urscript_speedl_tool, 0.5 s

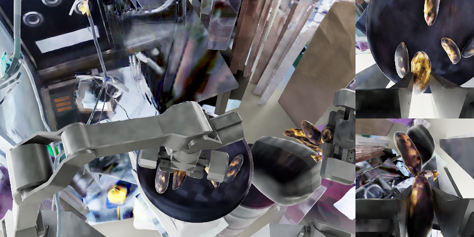R 324 664 291, -12 95 28, -27 24 -93, 26. L 8 728 245, -6 100 4, 98 7 -18, 22. Camera 810, 0 89 46, 100 0 0

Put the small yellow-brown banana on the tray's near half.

speedl(in_tool([0.000, 0.000, 0.000, 0.00, 0.00, 0.00]), a=5) # right
rq_move(185) # right
speedl(in_tool([-0.004, 0.001, 0.054, 0.00, 0.01, -0.19]), a=5) # left
rq_move(192) # left
